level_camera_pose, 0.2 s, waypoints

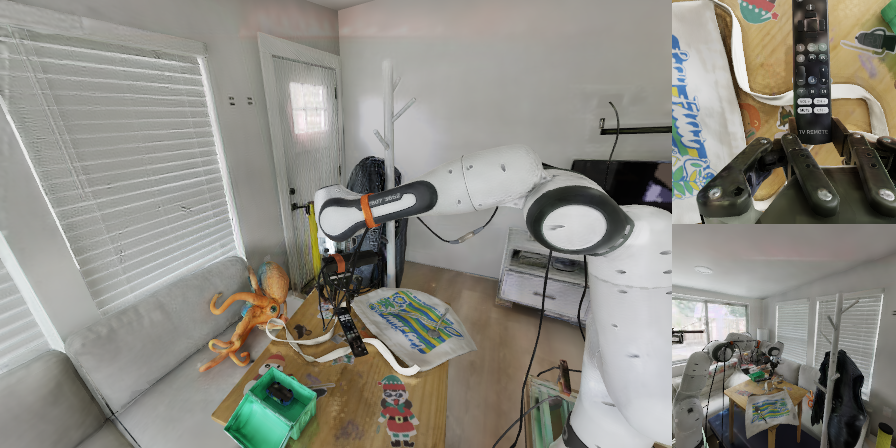R -13 498 613, 5 96 -26, -94 -4 -33, 37. Camera 618, -2 36 93, 100 6 0
R497625403505596474406496467037

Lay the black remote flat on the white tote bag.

R505626408503595470404495473000
